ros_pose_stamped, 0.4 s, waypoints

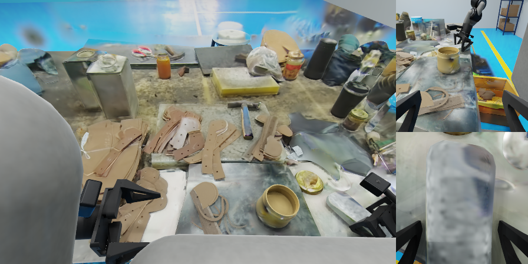R 273 -378 18, 34 23 -91, 56 -83 0, 84. L 210 143 166, 10 -99 -8, -100 -10 0, 89. Base. Camera 66 60 542, 71 0 -71, 1 -100 1
right_pose: {position: {x: 0.2729, y: -0.3784, z: 0.0184}, orientation: {x: -0.936, y: -0.285, z: -0.199, w: 0.061}}
right_gripper: {position: 0.0838}
left_pose: {position: {x: 0.2100, y: 0.1428, z: 0.1657}, orientation: {x: 0.545, y: -0.492, z: 0.502, w: 0.457}}
left_gripper: {position: 0.0887}
base: {forward: 0.0000, left: 0.0000, turn_left: 0.000}

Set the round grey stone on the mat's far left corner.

right_pose: {position: {x: 0.2721, y: -0.3831, z: 0.0334}, orientation: {x: -0.938, y: -0.281, z: -0.194, w: 0.057}}
right_gripper: {position: 0.0842}
left_pose: {position: {x: 0.2100, y: 0.1426, z: 0.1655}, orientation: {x: 0.545, y: -0.492, z: 0.502, w: 0.457}}
left_gripper: {position: 0.0900}
